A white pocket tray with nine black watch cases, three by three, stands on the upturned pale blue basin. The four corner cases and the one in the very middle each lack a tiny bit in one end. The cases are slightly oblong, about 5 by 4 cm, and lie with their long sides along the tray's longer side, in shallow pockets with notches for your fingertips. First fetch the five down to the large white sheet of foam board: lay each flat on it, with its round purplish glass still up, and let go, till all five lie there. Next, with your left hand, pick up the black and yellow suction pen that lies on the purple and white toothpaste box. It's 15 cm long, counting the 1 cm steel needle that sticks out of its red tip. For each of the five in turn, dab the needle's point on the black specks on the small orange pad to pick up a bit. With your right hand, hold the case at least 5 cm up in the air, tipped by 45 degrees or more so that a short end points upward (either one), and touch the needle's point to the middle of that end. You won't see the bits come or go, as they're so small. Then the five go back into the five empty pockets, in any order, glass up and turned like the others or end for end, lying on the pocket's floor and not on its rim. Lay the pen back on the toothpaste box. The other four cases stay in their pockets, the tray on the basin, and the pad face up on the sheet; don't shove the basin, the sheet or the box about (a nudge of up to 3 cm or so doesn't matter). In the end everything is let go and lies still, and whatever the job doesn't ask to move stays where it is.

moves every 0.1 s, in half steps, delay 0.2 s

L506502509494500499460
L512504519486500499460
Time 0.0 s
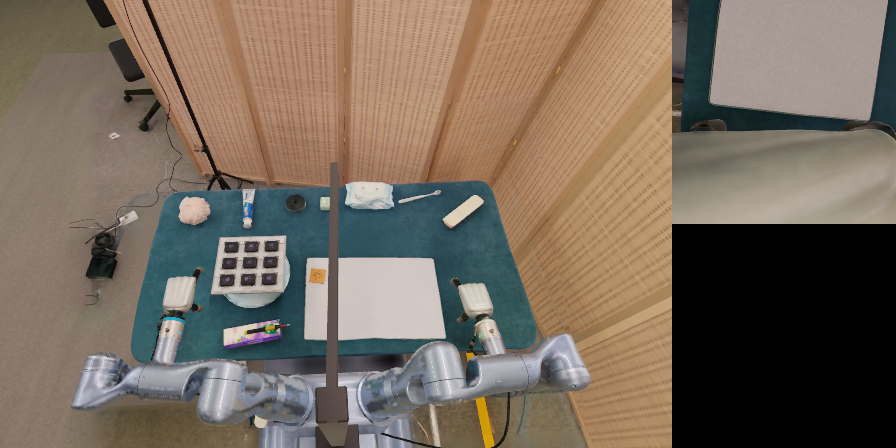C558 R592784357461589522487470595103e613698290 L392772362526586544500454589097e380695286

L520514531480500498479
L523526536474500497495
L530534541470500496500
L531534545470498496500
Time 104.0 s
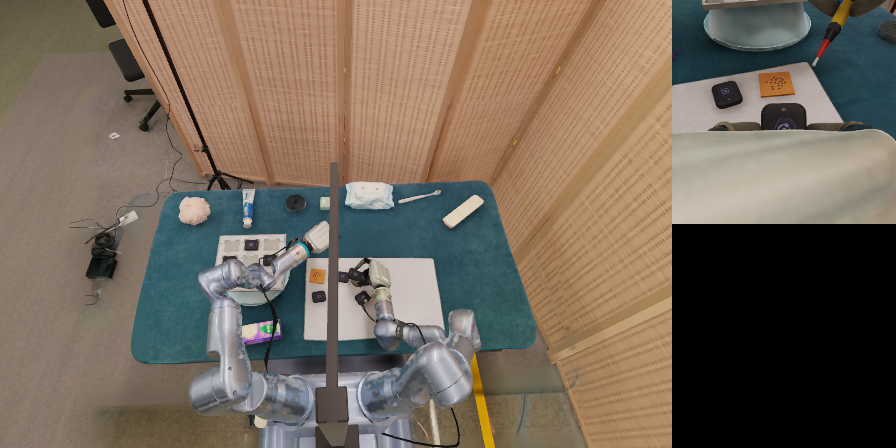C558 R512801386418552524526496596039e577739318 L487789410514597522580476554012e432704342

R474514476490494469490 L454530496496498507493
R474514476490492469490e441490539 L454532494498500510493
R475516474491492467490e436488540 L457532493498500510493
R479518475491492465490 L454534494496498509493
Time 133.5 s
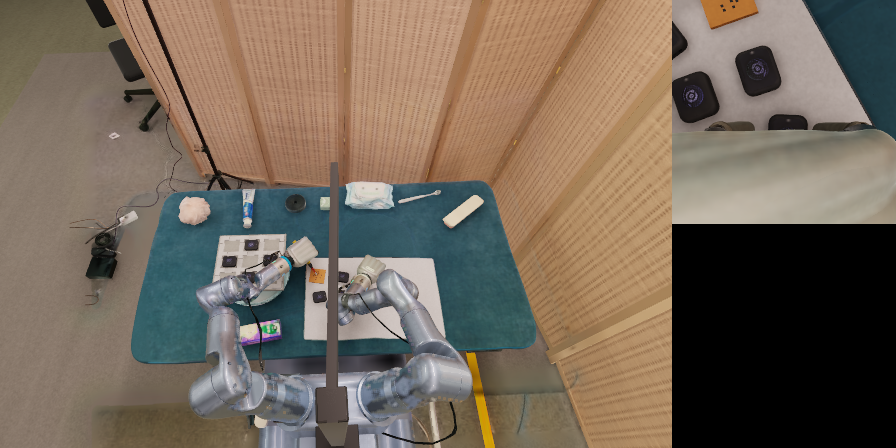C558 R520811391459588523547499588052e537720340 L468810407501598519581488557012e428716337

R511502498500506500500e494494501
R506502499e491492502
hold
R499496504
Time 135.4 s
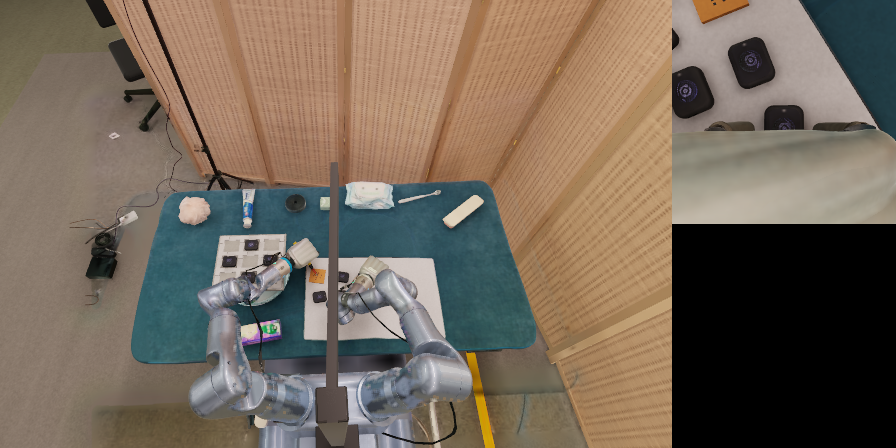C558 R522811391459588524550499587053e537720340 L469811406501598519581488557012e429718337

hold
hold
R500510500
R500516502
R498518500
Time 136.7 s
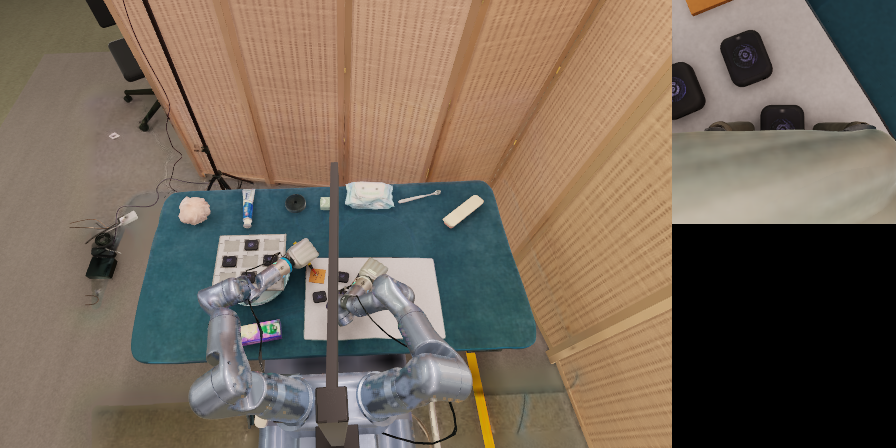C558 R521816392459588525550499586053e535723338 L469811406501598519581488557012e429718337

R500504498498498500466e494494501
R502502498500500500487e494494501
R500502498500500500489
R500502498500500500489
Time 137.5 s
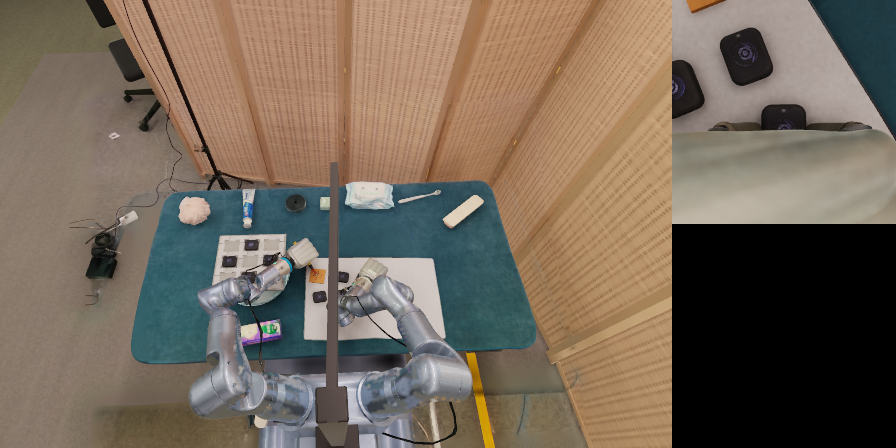C558 R521816391459588524550499587039e534723338 L469811406501598519581488557012e429718337

hold
R500492500 L500492500
R500484500 L500484500
R499468504501500504490 L505472503
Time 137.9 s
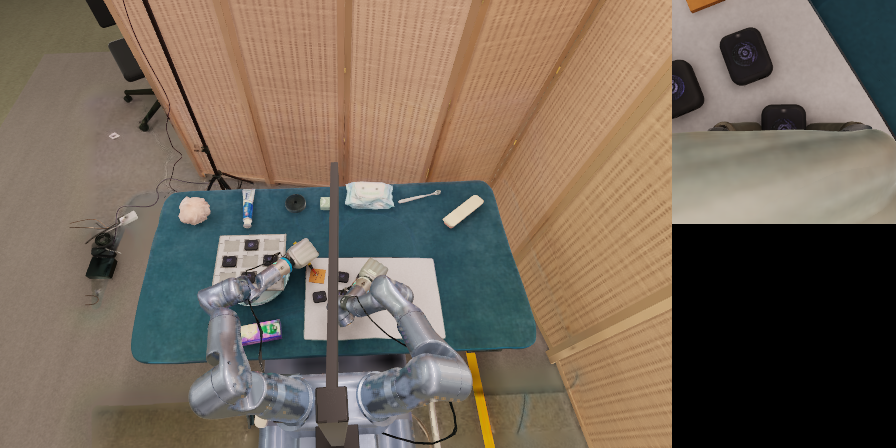C558 R522816391459588524550500587039e535722339 L469811406501598518582489557012e429717337

R499458506505498507490 L511464504503500497493
R500456508511498517490 L523458505504500493493
R500460510515496526490 L534456505504500493493
R504468511516494530490 L543454507504502491493
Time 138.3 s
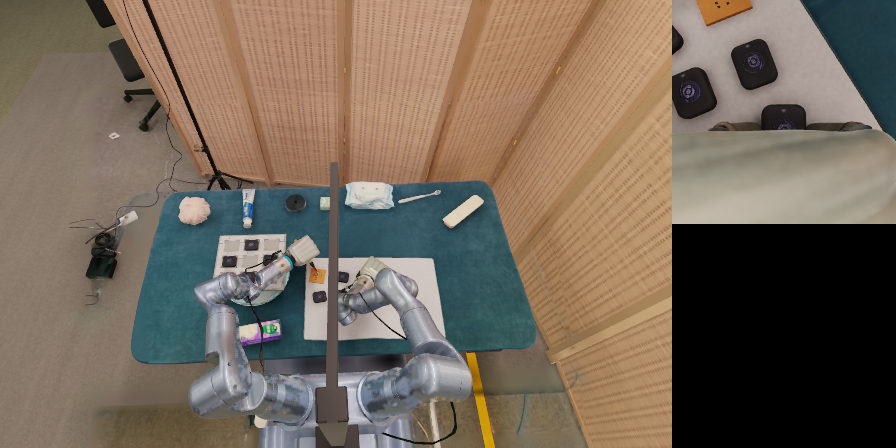C558 R521809391452584526549501587039e540718341 L471805407503598520581486556012e428712339

R502476509518494532490 L543458507504502491493
R502478509518494532490 L543462507504500491493
R500478508518494532490 L545462508504500491493
R500480508520494533490 L547462508504502491493
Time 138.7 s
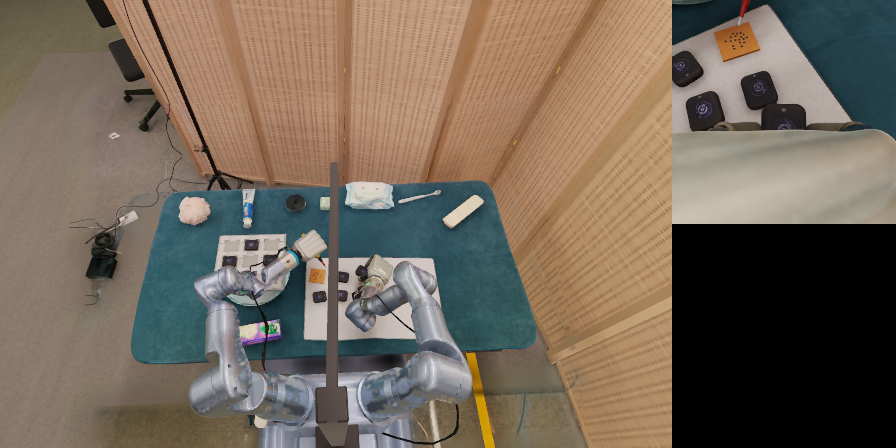C558 R521804392433566534546502589039e551716343 L480797408509597522581480555012e430708340

R499482506518492532490 L547460508504502491493
R499480506518492532490 L545462508504502489493
R499480506518494532490 L545462508504500489493
R499488504510496519490 L528478504503500495493
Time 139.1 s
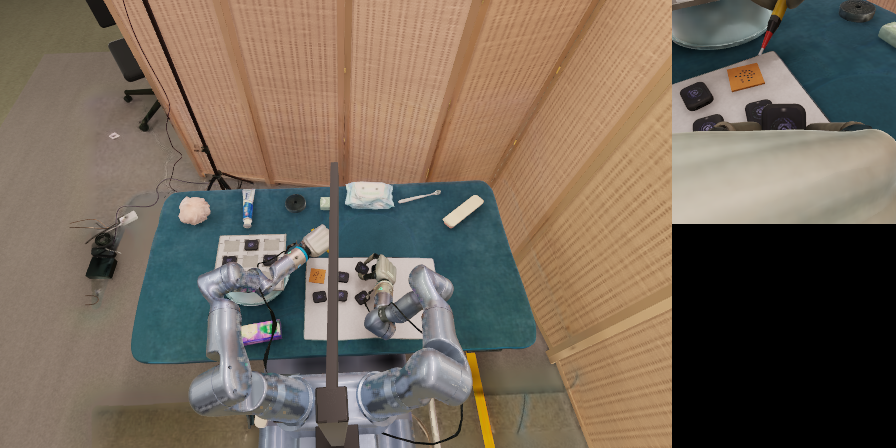C558 R520800393418542538543502590039e560719341 L489789410516596525580473553012e432706341

R498492502509496516490 L529482500501502494493
R497486505512496521490 L529484500501500494493
R500490502510496519490 L533482501
R498492502506496511490 L521490498501500496493
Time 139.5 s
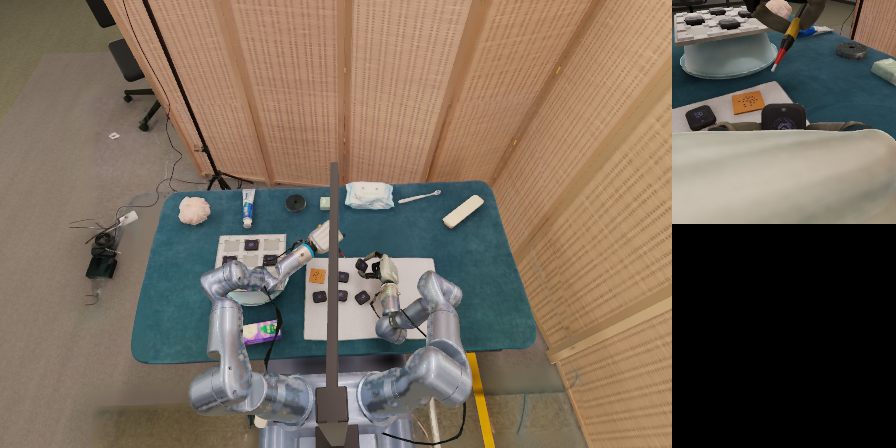C558 R520798394412526539541501591039e565722338 L495785411520594527579468553012e434705342

R498496500505496507490 L517496497
R498494502505498507490 L517502496
R500496502505498507490 L517500497
R498494502505498507490 L513502497
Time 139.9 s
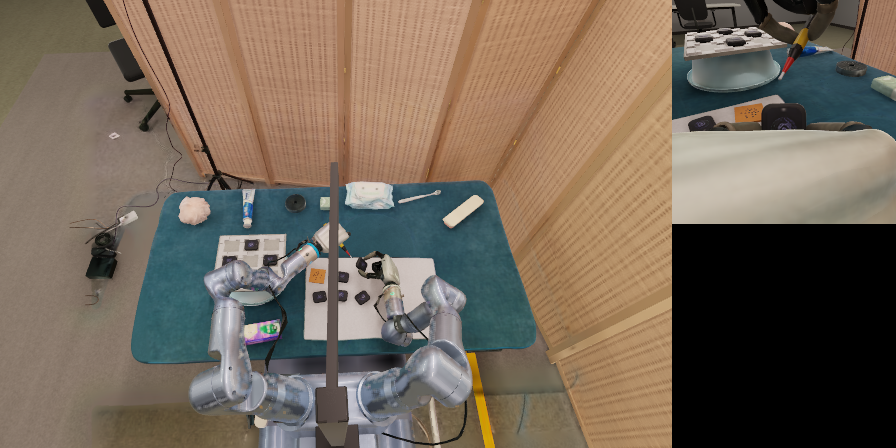C558 R520797394409518538539500592039e567725336 L500784410521594527578467553012e436705342

R500496502503498505490 L511500496502500498493
R498496502503498505490 L513500497
R500496502503500505490 L513500499
R498496500503500505490 L510500500
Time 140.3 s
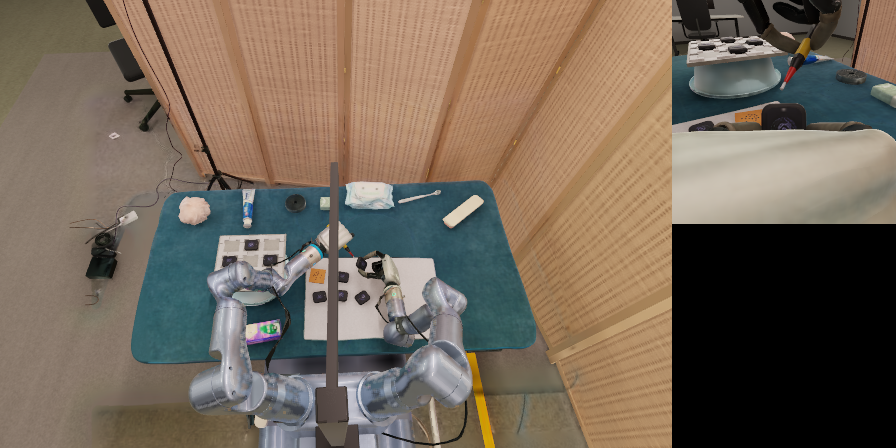C558 R520796395408513538538500592039e568726335 L502784409522594528578466552012e437706342

R498496500 L506500499
hold
hold
hold
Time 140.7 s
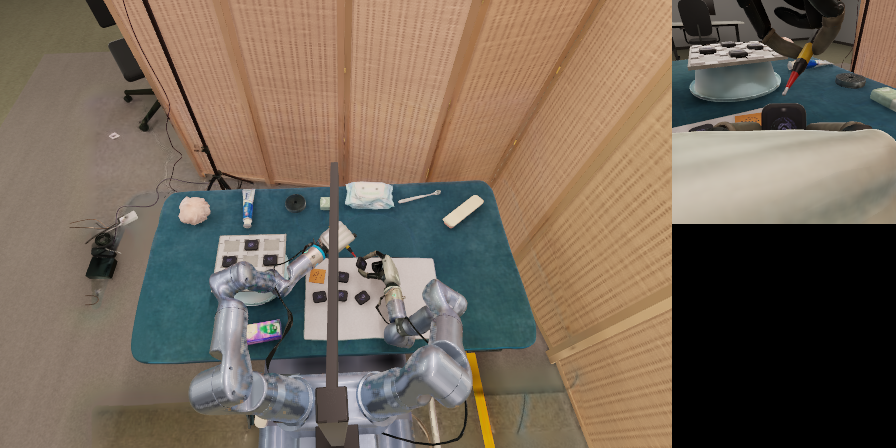C558 R520796395408511538538500592039e568727335 L504784409522593528578466552012e438706342

hold
hold
hold
L500502500
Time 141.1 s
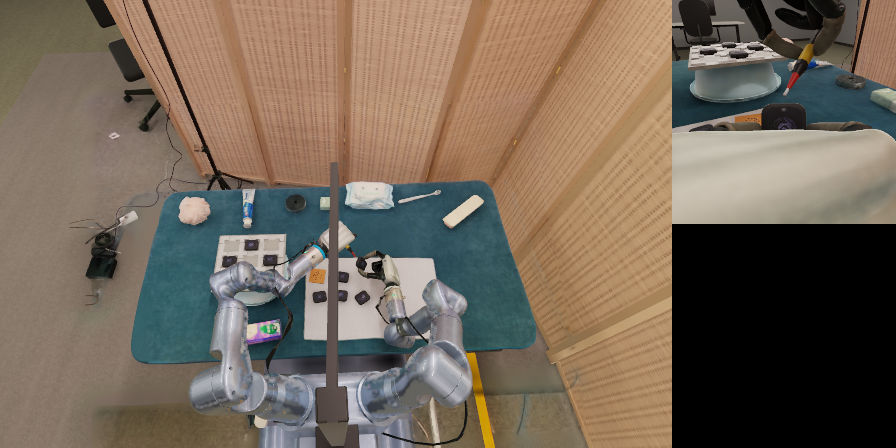C558 R520796395408511538538500592039e568727335 L504784409522593528578466552012e438707342

L500506500
L500506500
L500506498
L500508498
L500508500
L500506500
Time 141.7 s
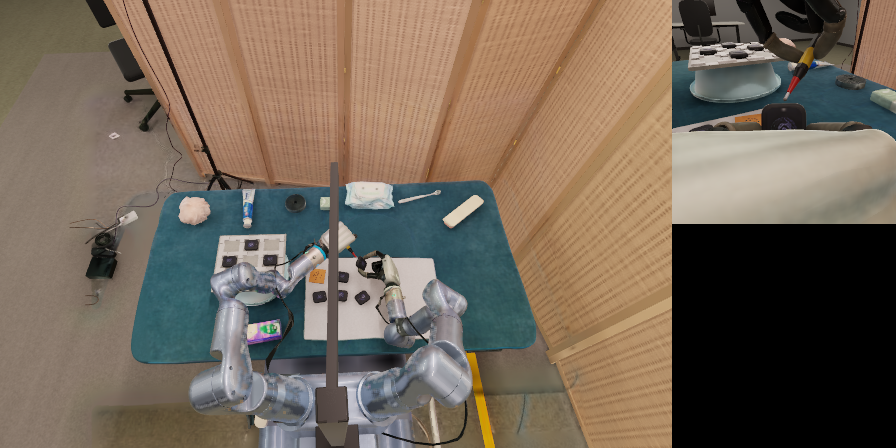C558 R520796395408511538538500592039e568727335 L504785409522593528578466552012e438707342

L500506498
L500500500
hold
hold
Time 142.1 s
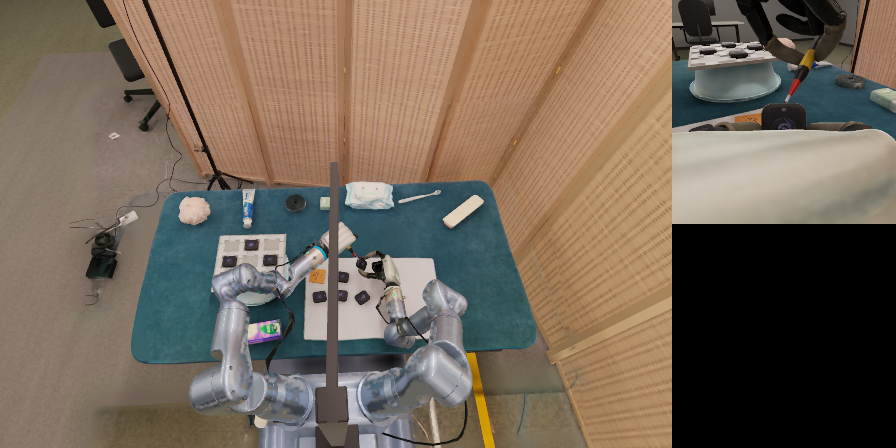C558 R520796395408511538538500592039e568727335 L505785409522593528578466552012e439708342

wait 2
L494494507
L487486514
R500504500496500491490 L470486518502500502493
R500508498492502482490 L457494518501500506493
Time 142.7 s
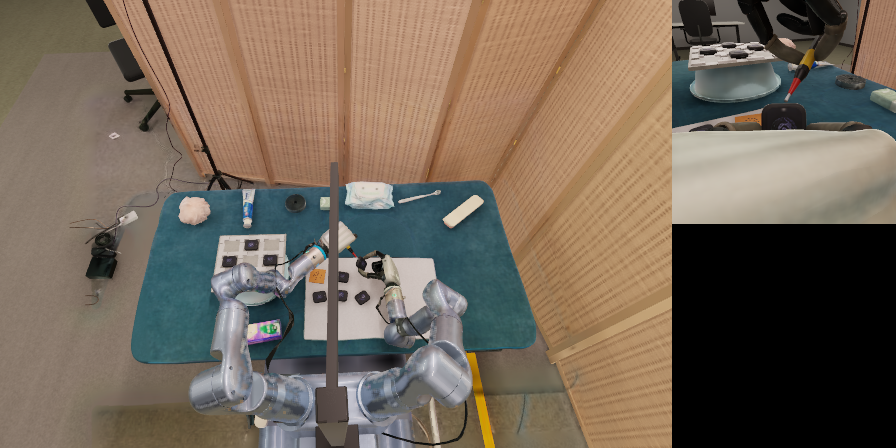C558 R520796395408511538538500592039e568726335 L504784410523593527578466552012e438707342

R503510497487504475490 L447512511498498510493
R503514497484504470490 L444520504498498510493
R502514498482506468490 L443530498498498510493
R501514496482506468490 L446532497498498510493
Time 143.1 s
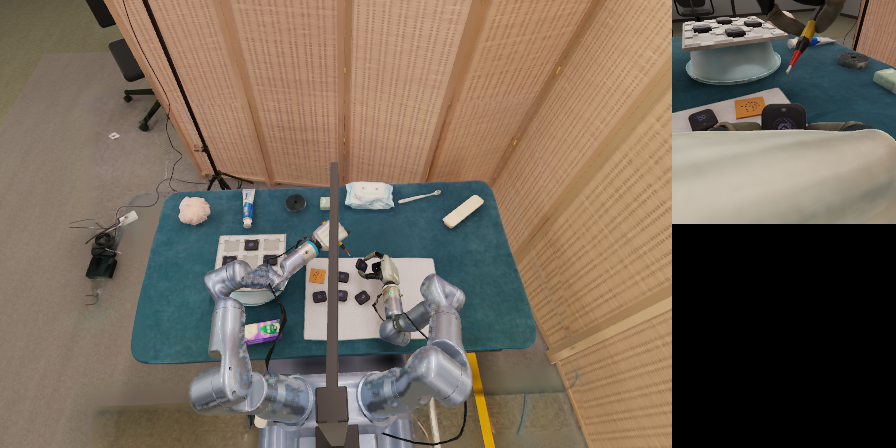C558 R520798394412531537539500592039e564722338 L495785412518595527579470553012e435705342

R501514494484506468490 L448532495498498510493
R503516495485506466490 L448532495498498512493
R499518494482506468490 L446534495498498512493
R499516494482506468490 L446532497498498510493
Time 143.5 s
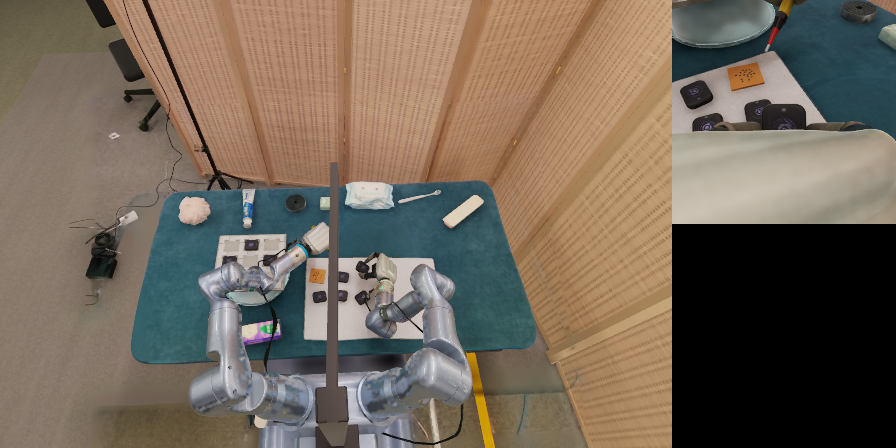C558 R521801393425556535543500590039e557717342 L485792411511596525581477554012e431706341

R499516494482504468490 L446534495496498509493
R499518494482504468490 L448536493496498511493
R497526493482506468490 L453540492498498512493
R496536491482506468490 L457544491498498510493
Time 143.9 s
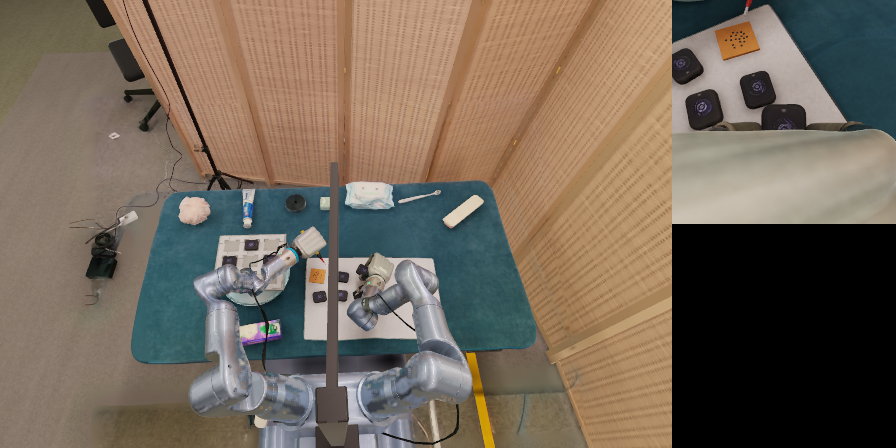C558 R522805393443577529546500589039e546715343 L474798410503597523582484556012e429708340

R496544491488504479490e456536478 L472546488499500506493
R495548493494502489490 L482544488499500504493
R499538494497502495490 L494532489
R499526496 L500524492
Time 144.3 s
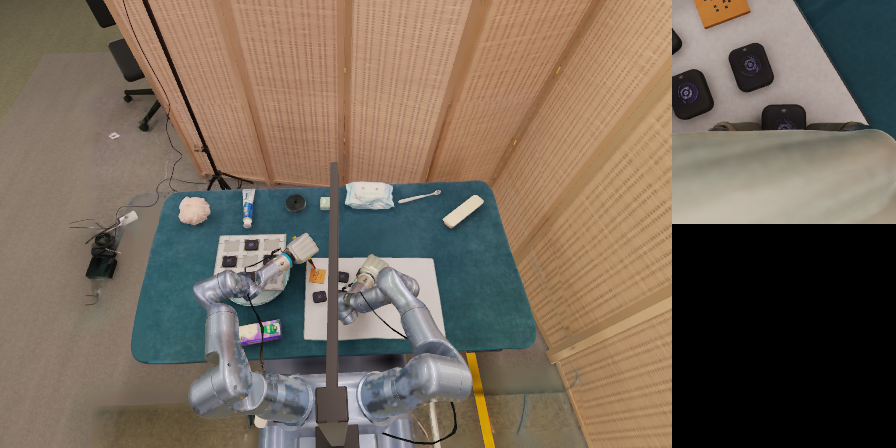C558 R522813392459588524548499587039e537719340 L468807408499598522582489556012e428713338

R500514498498500500527 L500512498
R501508496498498500527 L498504498
R500502498498498500514
R500502498498500500505
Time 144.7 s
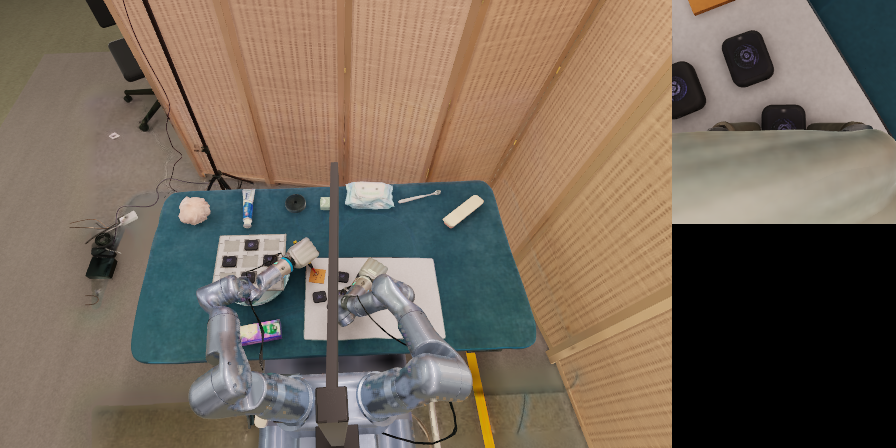C558 R521816392459588524549499587051e535722338 L469810407498598522582489556012e429716337

hold
hold
hold
R499488496500498500500
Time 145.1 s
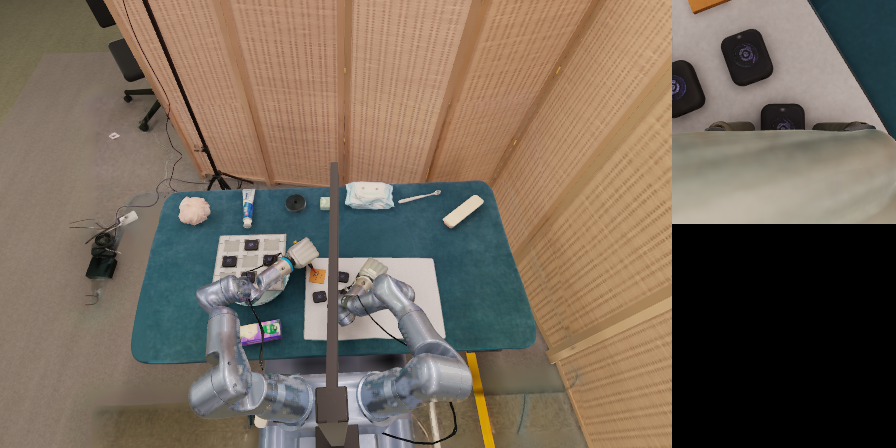C558 R521816392459588523549500587052e536721339 L468810407498598522582489556012e428716337

R499474496500496500500
R503466497502484500500
R502470490502474500500
R506484483500466498500
R504492482500462498500
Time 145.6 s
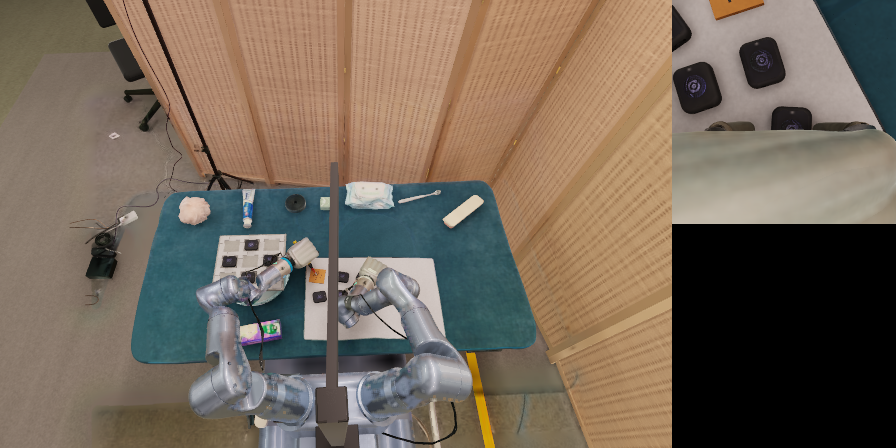C558 R520811389456588518538500592052e540717342 L468810407498598522582489556012e428716337

R504498480500462498500
R502498480500462500500
R502498480500462500500
R502498480502462500500
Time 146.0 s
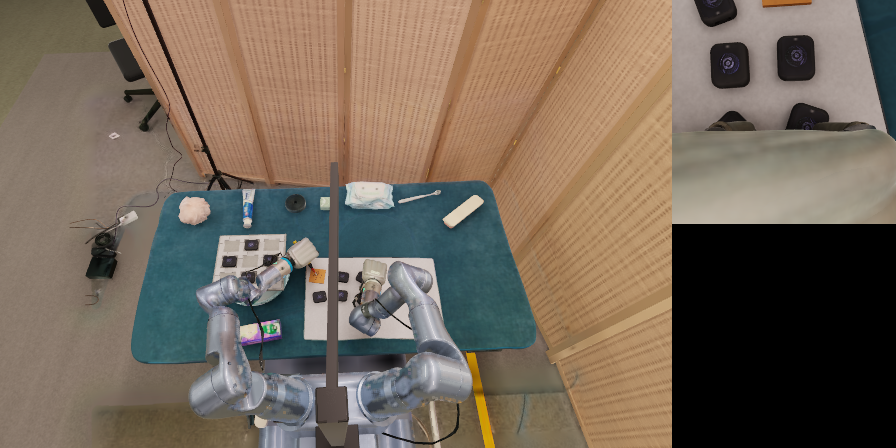C558 R520810385453588505511500599052e547713344 L468810407498598522582489556012e428716337

R502500480502462500500
R503500478500462498500
R503500478500462498500
R501500478500462500500
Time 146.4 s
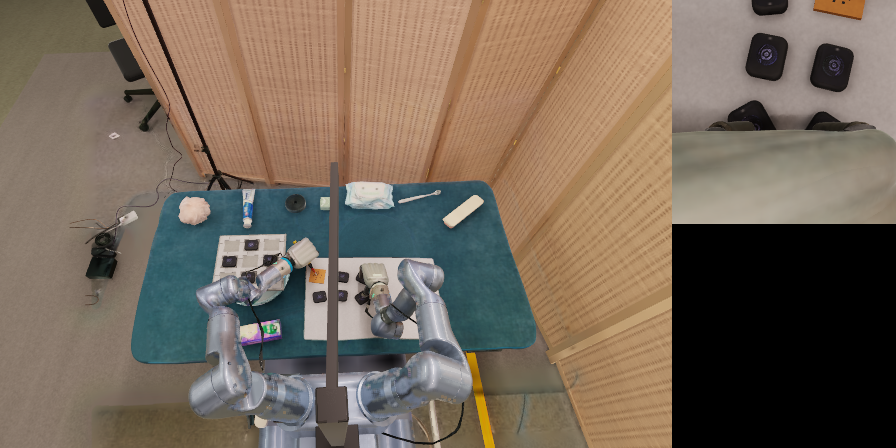C558 R520810380453588493484499599052e552710345 L468810407498598522582489556012e428716337

R502500480500464500500
R503500484500470498500
R504500489500476498500
R502502490500482500500
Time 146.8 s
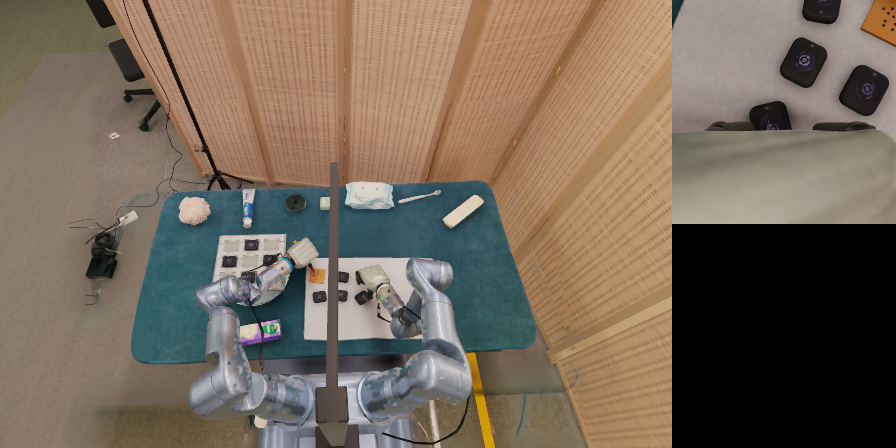C558 R520810376457588481459500591052e557708345 L468810407498598522582489556012e428716337

R502504492500484500500
R502506492500484500500
R503506495502484498500
R503506495500488498500
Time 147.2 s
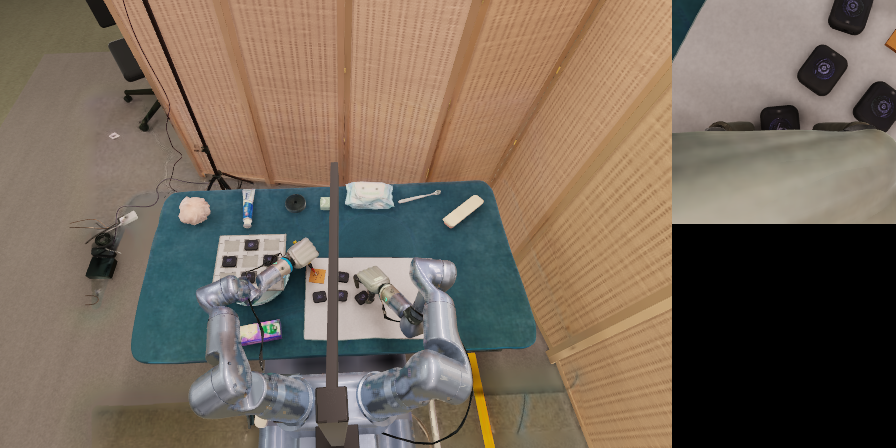C558 R519810373459588476448500585052e558707345 L468810407498598522582489556012e428716337

R503502497e513500499
Re513500499
hold
hold
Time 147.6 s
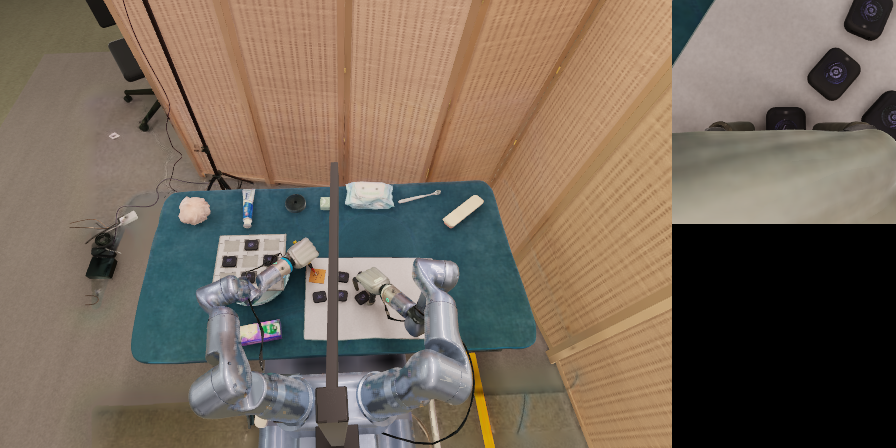C558 R520811373461588473444500583052e560707345 L468810407498598522582489556012e428716337

hold
L500504500
L502506500
L502506498
L502506498
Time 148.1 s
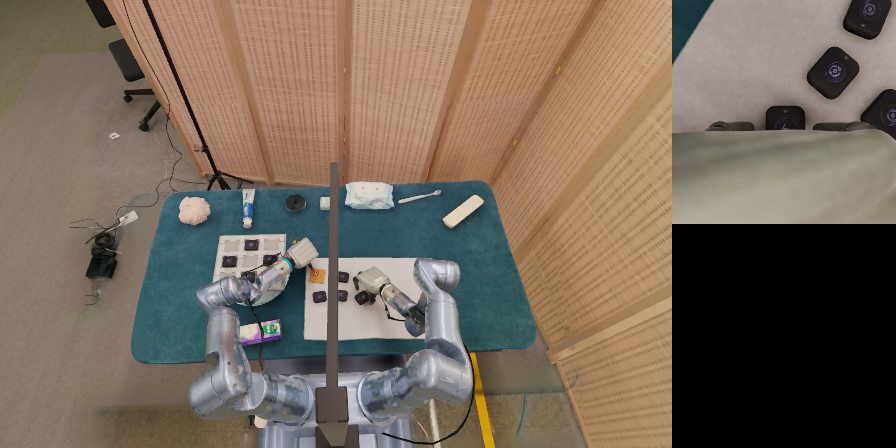C558 R520811373461588474444500583052e560707345 L468810407498598522582489556012e428717337

L502506498
L502508498
L502508498
L500500500
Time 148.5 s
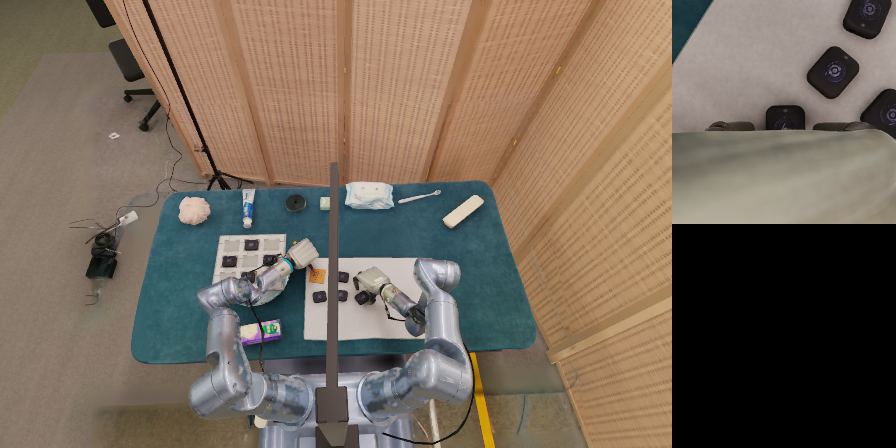C558 R520811373461588474444500583053e560707345 L469811407498598522582489556012e429718337

L500500500
hold
hold
hold
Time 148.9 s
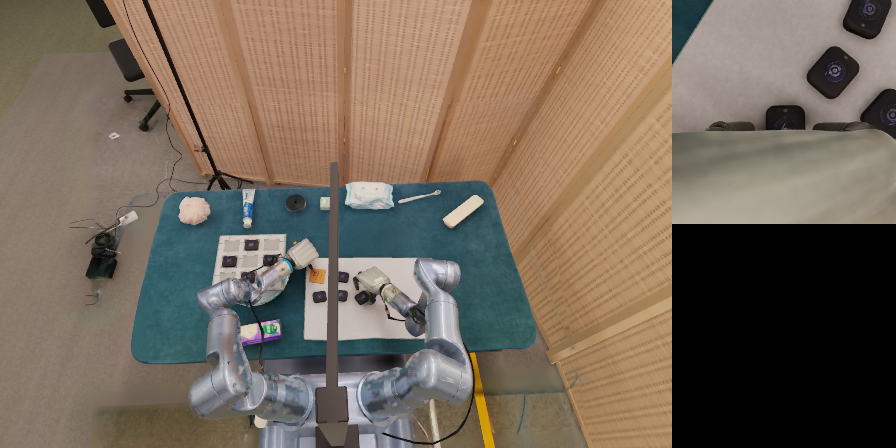C558 R520811373461588474444500583053e560707345 L468811407498598522582489557012e429718337

hold
R500508502
R500516502
R498518500
R498514498
R498512498
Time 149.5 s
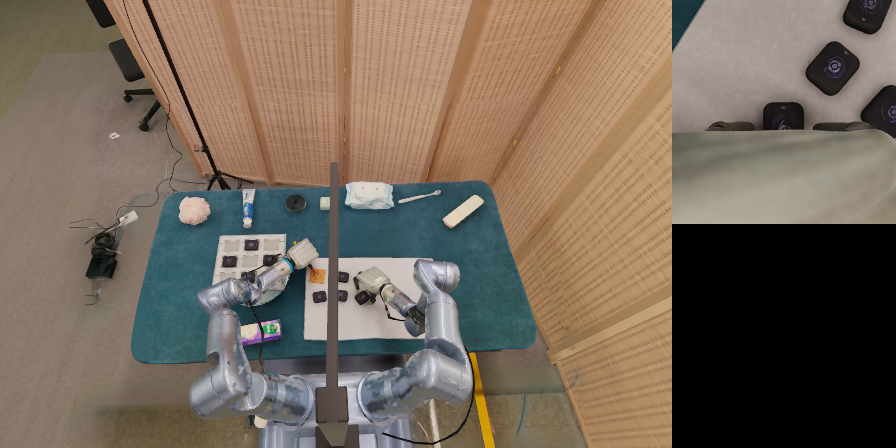C558 R520813373461588474444500583053e560709344 L468811407498598522582489556012e429718337

R498512498
R498512498
R498508498
R499506496
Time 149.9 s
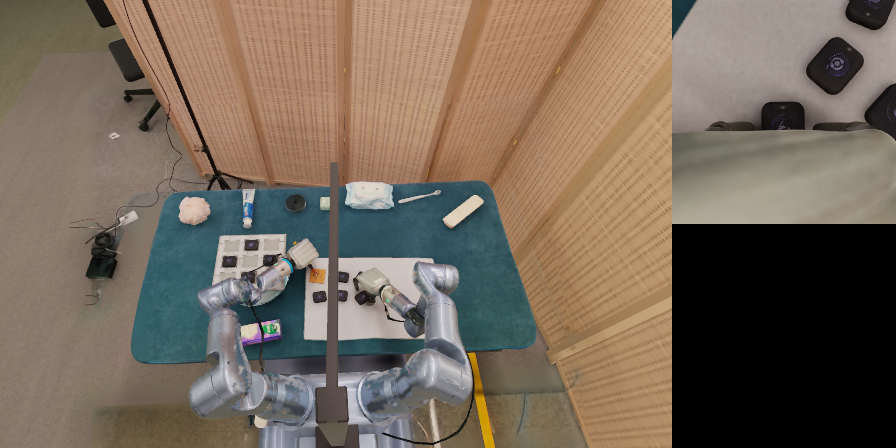C558 R520815374461588474444500583053e560711344 L468811407498598522582489556012e429718337

R498506498
R498504498500500502466
R498502498500500502466
R500502498500498500488
